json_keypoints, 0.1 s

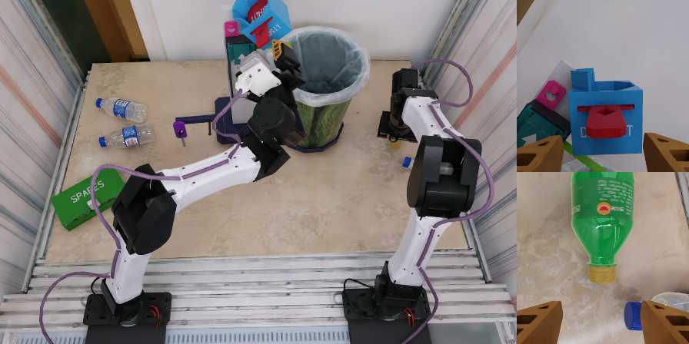R 433 -398 96, 28 -27 -92, -32 -93 18, 50. L 416 -26 416, 95 25 21, 6 -77 63, 48. Camera -168 -5 967, 49 0 -87, -2 -100 -1
{"right": {"points": [399.7, -365.3, 206.5, 444.2, -365.4, 89.7, 421.9, -430.4, 102.1]}, "left": {"points": [302.7, -55.3, 391.8, 418.4, -51.9, 438.0, 414.2, 0.5, 395.0]}}

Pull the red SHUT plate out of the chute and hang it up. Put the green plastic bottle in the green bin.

{"right": {"points": [403.5, -369.8, 201.9, 445.6, -370.4, 84.4, 422.9, -433.9, 96.6]}, "left": {"points": [301.7, -54.6, 393.7, 417.1, -50.4, 440.5, 413.3, 0.8, 397.2]}}
